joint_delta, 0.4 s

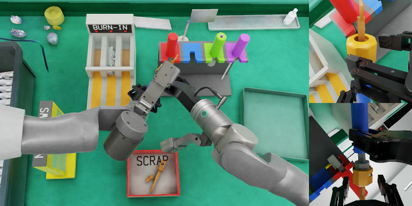R joints 17 38 -48 -117 -97 -3 37, 471 -31 235, 81 45 -38, -15 78 60, 51. L joints -82 30 113 -110 -104 17 58, 459 17 171, 68 -21 -71, -53 -80 -27, 26. Camera 155 24 838, 38 -3 -93, -2 -100 2

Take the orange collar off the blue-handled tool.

R517479494531497494493501 L500500500500500500500474
